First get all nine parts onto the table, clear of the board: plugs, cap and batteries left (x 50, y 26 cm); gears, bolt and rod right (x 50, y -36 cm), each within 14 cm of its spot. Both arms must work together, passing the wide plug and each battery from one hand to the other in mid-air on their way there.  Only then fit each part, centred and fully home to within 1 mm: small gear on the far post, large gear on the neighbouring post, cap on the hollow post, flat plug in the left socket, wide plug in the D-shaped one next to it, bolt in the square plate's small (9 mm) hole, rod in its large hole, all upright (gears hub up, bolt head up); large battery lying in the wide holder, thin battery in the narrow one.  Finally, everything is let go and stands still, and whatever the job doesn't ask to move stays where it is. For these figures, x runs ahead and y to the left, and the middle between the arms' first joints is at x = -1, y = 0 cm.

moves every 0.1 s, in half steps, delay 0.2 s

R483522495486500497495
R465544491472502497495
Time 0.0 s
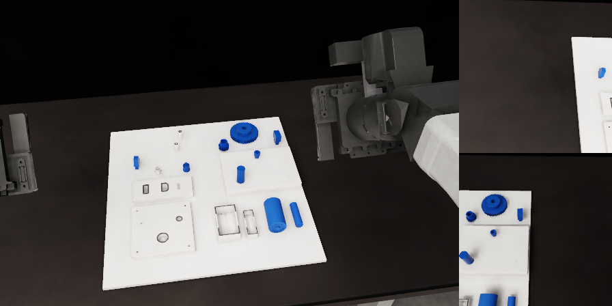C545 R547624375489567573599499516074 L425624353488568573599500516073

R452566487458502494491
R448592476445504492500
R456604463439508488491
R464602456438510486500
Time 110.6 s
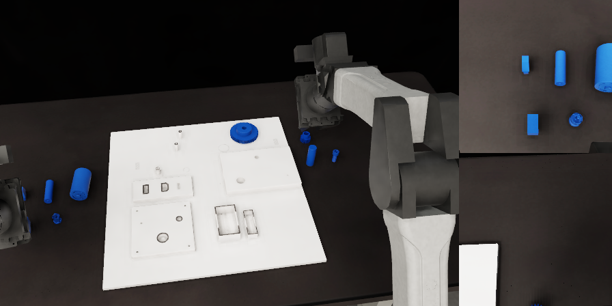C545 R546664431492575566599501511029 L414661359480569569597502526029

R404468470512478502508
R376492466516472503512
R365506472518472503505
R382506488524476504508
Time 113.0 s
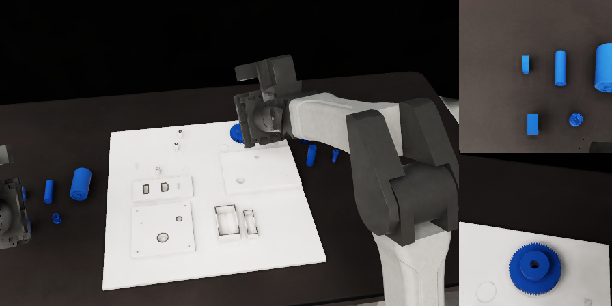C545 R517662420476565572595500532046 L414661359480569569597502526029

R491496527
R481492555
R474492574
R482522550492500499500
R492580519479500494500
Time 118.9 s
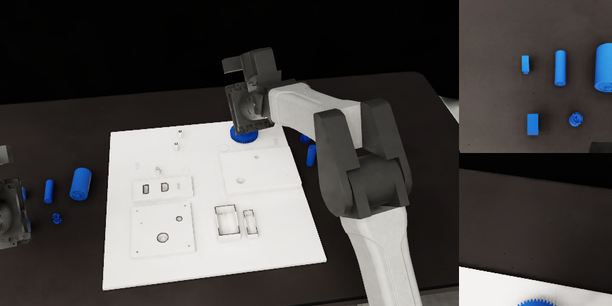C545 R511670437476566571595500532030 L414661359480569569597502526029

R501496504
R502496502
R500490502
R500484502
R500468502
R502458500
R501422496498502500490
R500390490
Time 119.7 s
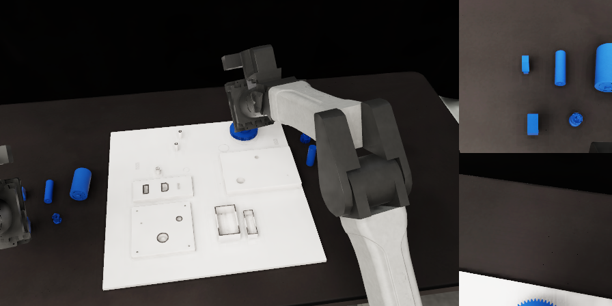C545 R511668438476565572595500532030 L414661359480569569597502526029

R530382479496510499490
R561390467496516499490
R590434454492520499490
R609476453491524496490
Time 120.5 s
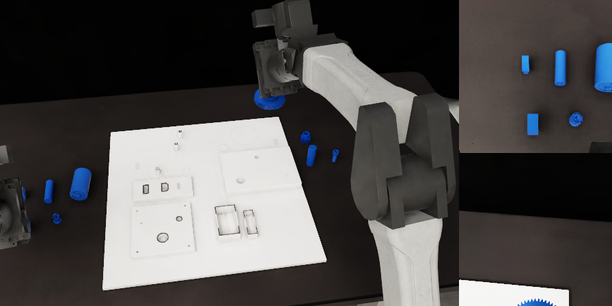C545 R526645433482564574597501523030 L414661359480569569597502526029

R588492478506520499490
R591480481510522500490
R589482482510520500490
R589490480508520500490
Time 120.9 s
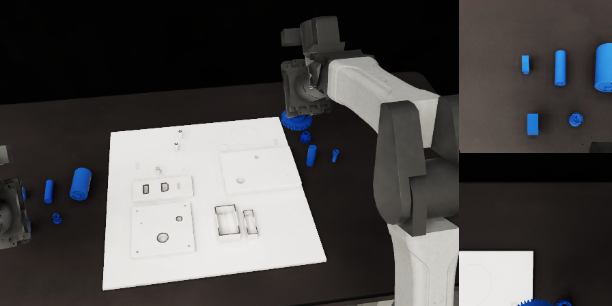C545 R539650426489569571599501515030 L414661359480569569597502526029

R590500478506520499490
R586506474502518498490
R587506472502518498490
R587502472504518499490
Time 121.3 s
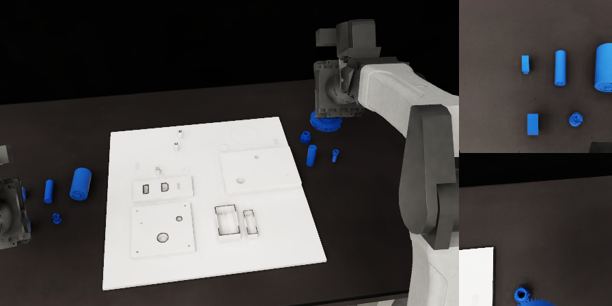C545 R553648422496567574600501505030 L414661359480569569597502526029

R585500471505518497490
R578518474505516497490
R571538479505512497490
R561550481503510496490
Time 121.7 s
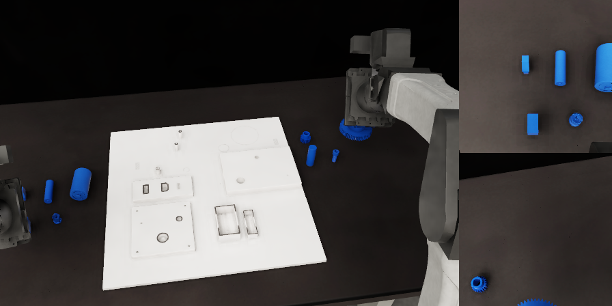C545 R567649417504567574600501494030 L414661359480569569597502526029

R539564489
R518562499
R505562507
R503564507
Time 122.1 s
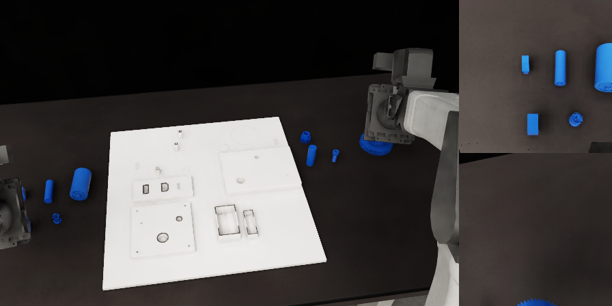C545 R576656413509567574599501487030 L414661359480569569597502526029

R501566504
R502564502
R500568498494498499490
R501566496492498499490
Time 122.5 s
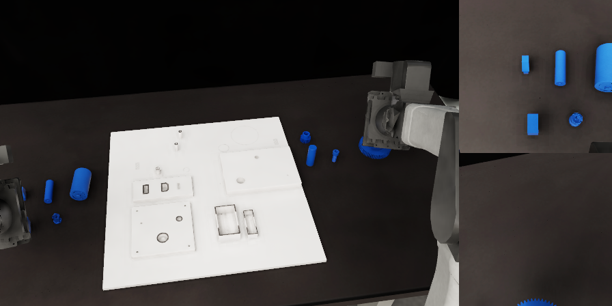C545 R577659415509564577599501487030 L414661359480569569597502526029

R501566494492498500490
R499568494492498500490
R500568492492498500490
R502568490490498500490
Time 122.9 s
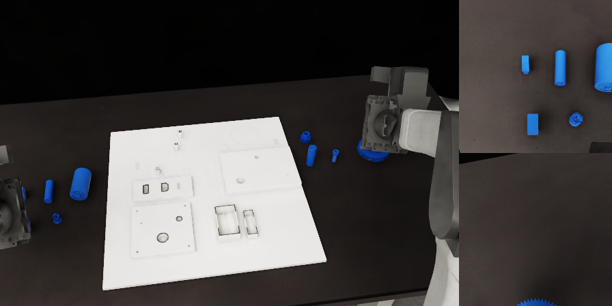C545 R577662415509563577599501487030 L414661359480569569597502526029

R500564490490498498490
R502558490492498499490
R502552488492498499490
R502550488490498498490
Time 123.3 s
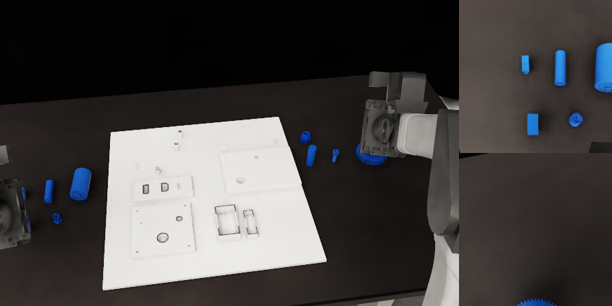C545 R577664416509563577599501487030 L414661359480569569597502526029

R500548490490498500490
R500550490490498500490
R500544488490498500490
R500530490494500499490
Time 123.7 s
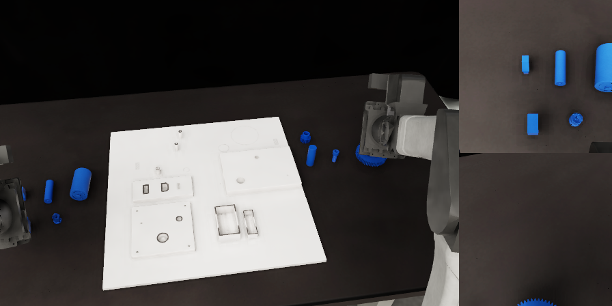C545 R577665416509563577599501488030 L414661359480569569597502526029

R501510496
R504496503
R503494505
R504494503
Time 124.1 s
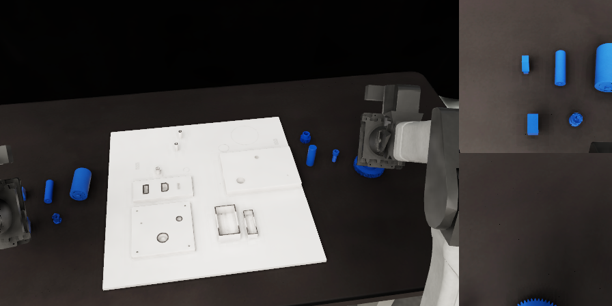C545 R577672414509567574599500488030 L414661359480569569597502526029

R502496502
hold
hold
R498500500500500500518
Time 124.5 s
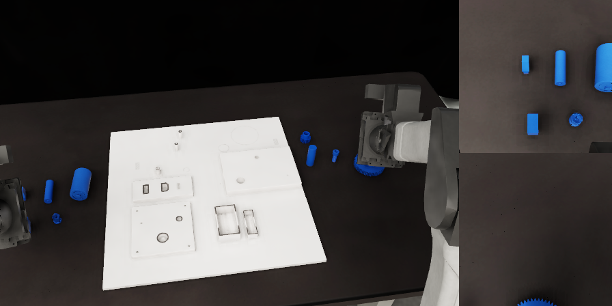C545 R577671414509566575599500488030 L414661359480569569597502526029

R496500501500498500518
R494500501500498500518
R494502501
R495492495
R494482487
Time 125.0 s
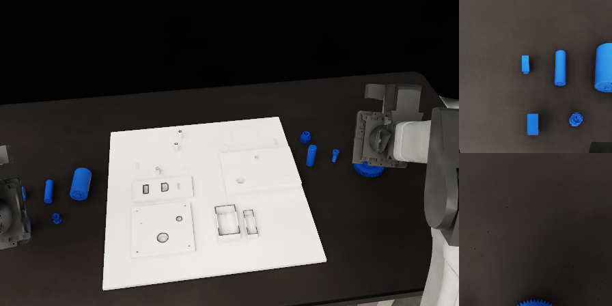C545 R577671414509566575599500488049 L414661359480569569597502526029

R494468478
R491452470
R491432462 L493502527
R492418458 L486506552500498500500
R491438462 L486502554
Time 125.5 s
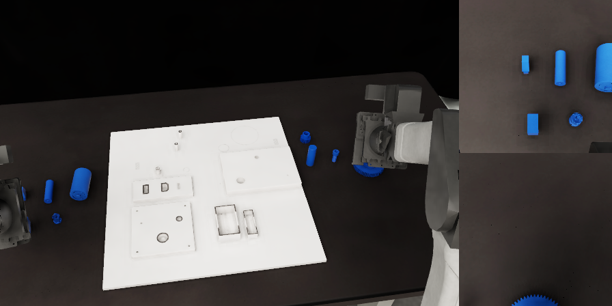C545 R576669413509566575599500488049 L414662359480570569597502526029

R490470445494500501500 L485496558508498501500
R489502431489500502500 L486490554514498503500
R488516422487500502500 L485494556514498503500
R490506437492500500500 L486494554514498503500
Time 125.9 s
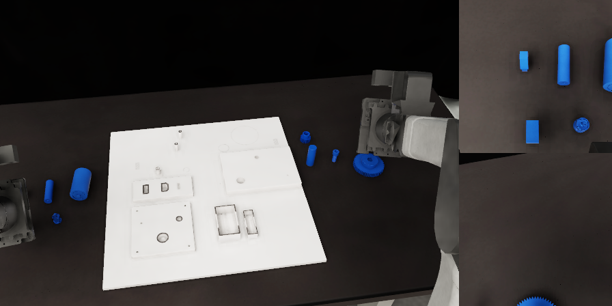C545 R576660410509562578599500488049 L413667362481574565597502526029

R492492456 L486490554514498503500
R494484468 L486486552516498503500
R495484475 L486484550516498503500
R494486478 L487484546516498503500
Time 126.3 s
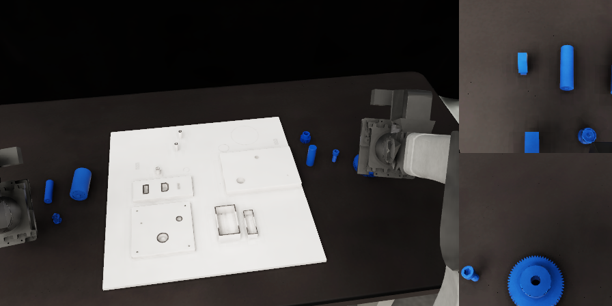C545 R575664401509566574599500488049 L413671365481574565597502526029

R496486481 L487484546514498503500
R495482485 L487484544514498503500
R496480487506500499500 L486484544514498503500
R497476493508500500500 L486480540514498503500
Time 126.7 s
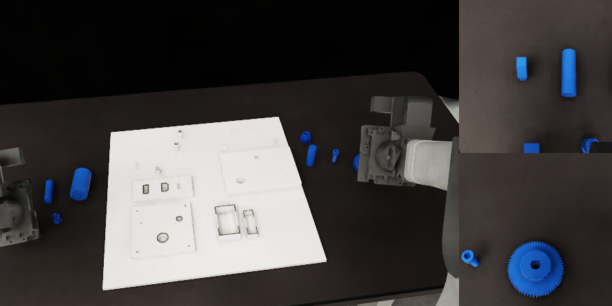C545 R575666397508568573599500488049 L412673367481573565597502526029

R496474497508500500500 L489476537514498503500
R498472502508500500500 L489472535512498502500
R498472502506500499500 L491472535512498502500
R498474502506500499500 L492472533512498502500
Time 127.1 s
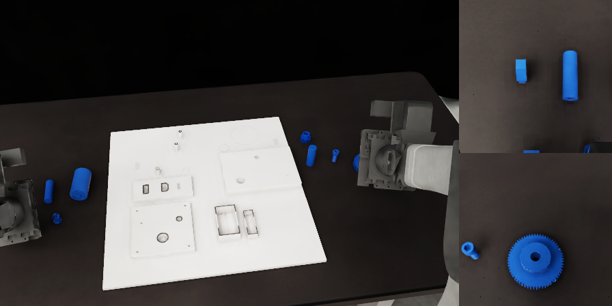C545 R574667396508568573599500488049 L412675368481573565597502526029

R498474502506500499500 L492476529512498502500
R498476500 L492482523510498502500
R498486500 L495488515506498501500
R496498497 L496494509
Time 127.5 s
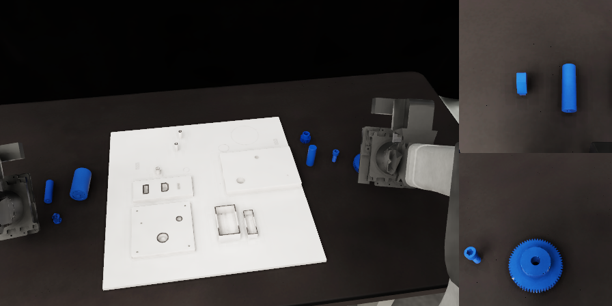C545 R574664397509566574599500488049 L411672371481571568597502526029

R499506496 L499498504
R499508496
R501508496
R499508496 L498502498
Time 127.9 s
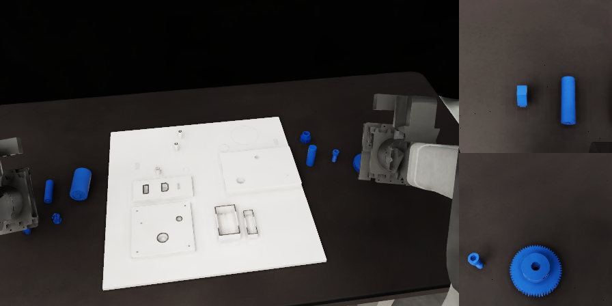C545 R575662397509565576599500488049 L411671373480569570596501526029

R501508496 L498502498
R501508496
R501508496
R501508496
R501506496
R501506496 L502500498500500500471
R499506496 L506500501500502500471
R501506496 L504500501500502500485
R501506496 L504500501500502498491
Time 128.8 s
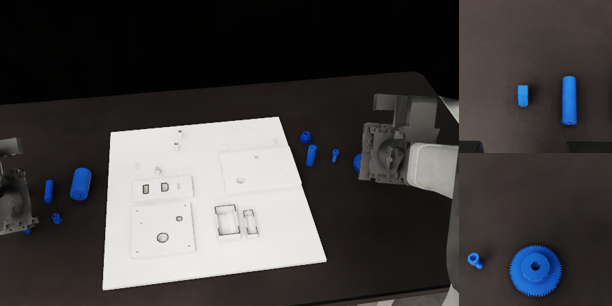C545 R575662397509565576599500488049 L410671373480569569596502527015

R501506496 L504500501500502498491
R498506498 L504500501500502498491
R498504498 L504500501
R500504498 L504500501
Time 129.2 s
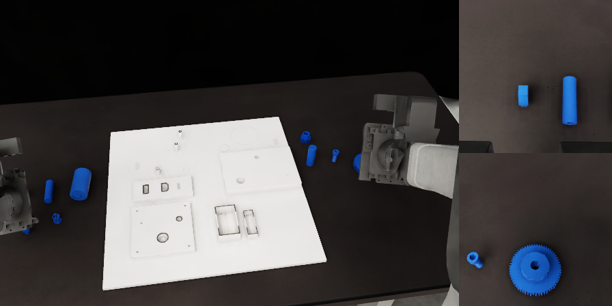C545 R575662397509565575599500488049 L410671373480569569596502527009

L504494501
L504488501
L504472501
L504458499
L509424496
L514394490496502497491
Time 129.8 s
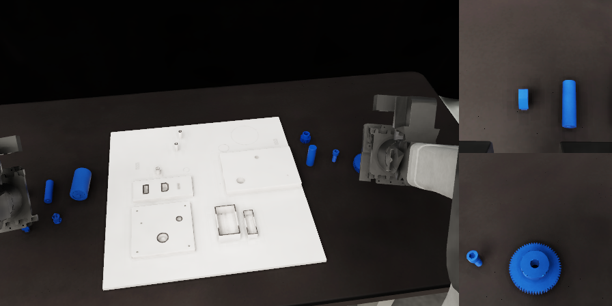C545 R575663396509565575599500488049 L410670374479569570596502527009

L550398493495504493491
L588420498494506489491
L623466495487508485491
L631504486479506484491
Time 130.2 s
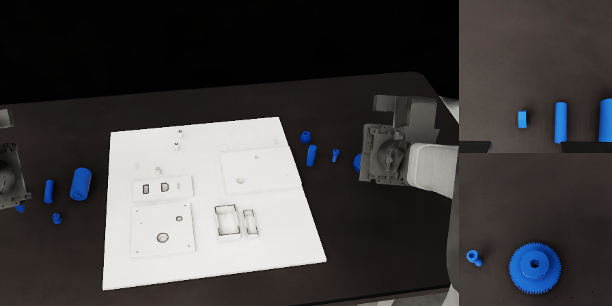C545 R575663396509565575599500488049 L412657377481568571597500526009

L623516485479502484491
L612518491478498486491
L609522494480496486491
L611522497480498486491
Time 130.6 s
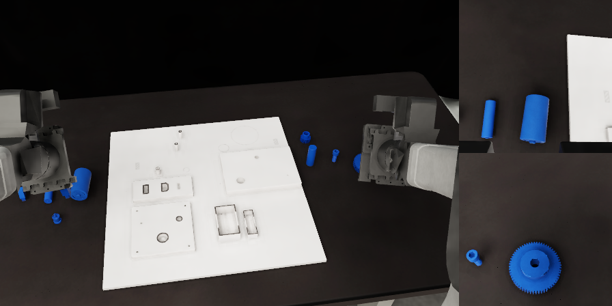C545 R575663396509566575599500488049 L434653380492571570598493518009

L611520497480498486491
L610518501482498488491
L598516498484498489491
L589516494483498491491
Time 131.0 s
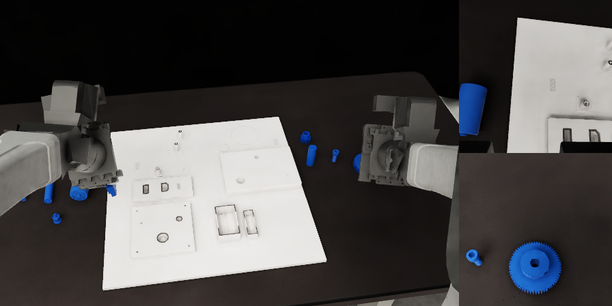C545 R575663396509566575599500488049 L453655383499576565598487516009

L565516490485496493491
L547514491486496497491
L527512485488496500491
L517512485488498500491
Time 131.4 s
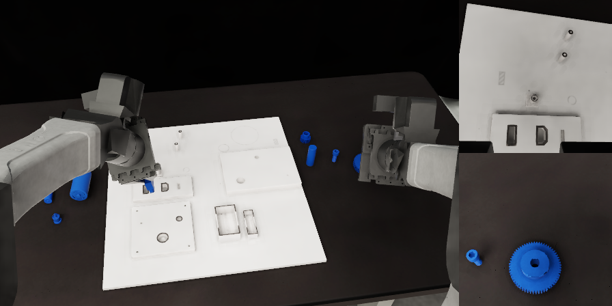C545 R575663396509566575599500488049 L468656385505578563597481515009

L507510483490498500491
L503510484491498502491
L501510484491500502491
L501510484491500502491
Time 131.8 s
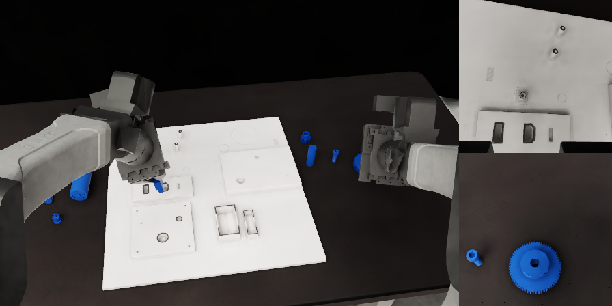C545 R575663396509566575599500488049 L471656385506579561597480516009

L501510484491500502491
L501508486493500503491
L503508486493500503491
L502504490
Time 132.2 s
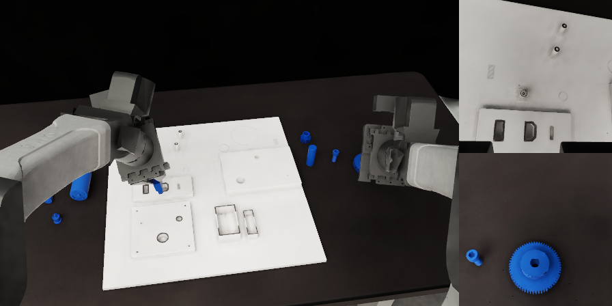C545 R575663396509566575599500488049 L471656385506579561597480517009

L499502496
hold
hold
hold
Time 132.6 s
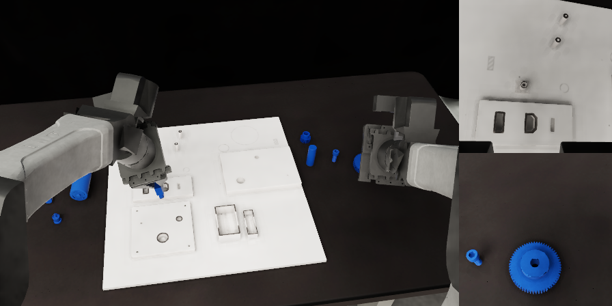C545 R575663396509566575599500488049 L472657383505581558597482517009

hold
L499508524
L499514547
L501520561
L499522557
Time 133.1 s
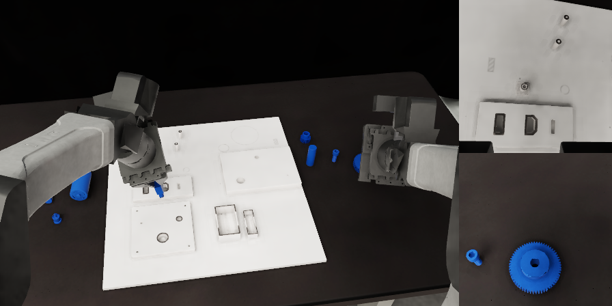C545 R575663396509566575599500488049 L472658385505581558597482517009

L494518542
L487520524
L482522511
L483520505
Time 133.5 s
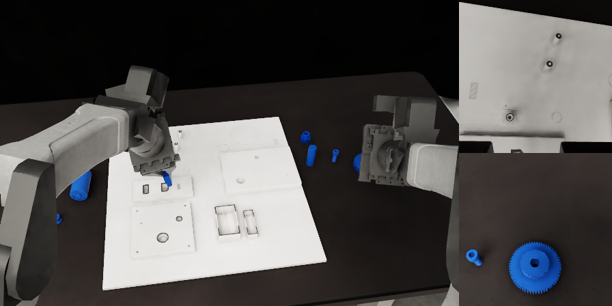C545 R575663396509566575599500488049 L474661394505581558597482517009

L485522505
L485524505
L487524506
L486528508
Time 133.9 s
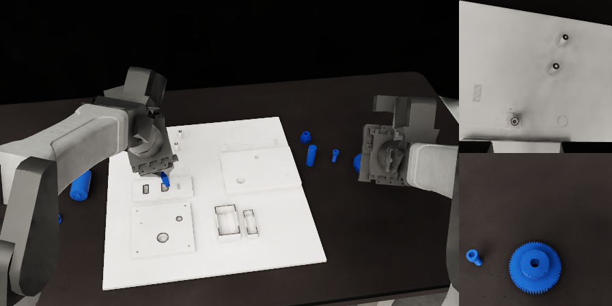C545 R575663396509566575599500488049 L473663394504582558597482519009

L489530506
L489532504
L489534502
L489530502
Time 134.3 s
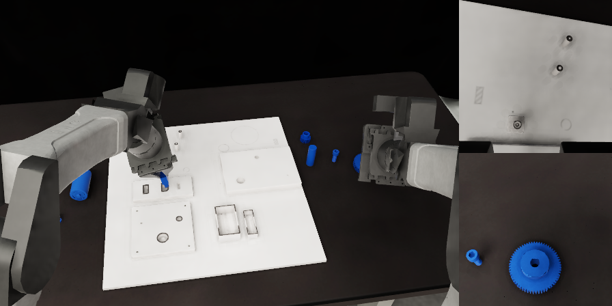C545 R575663396509566575599500488049 L472664395504581558596482519009

L489526502
L490522500
L490520500
L490520500
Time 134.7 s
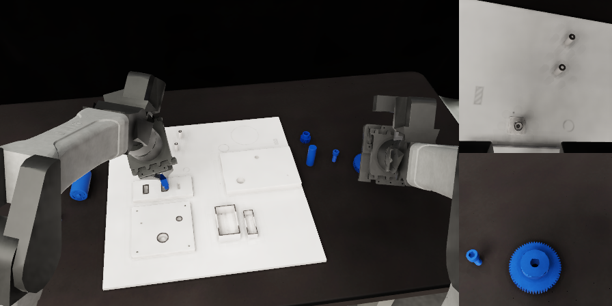C545 R575663396509566575599500488049 L472665395504581558596482519009

L492516499
L498508502
hold
hold
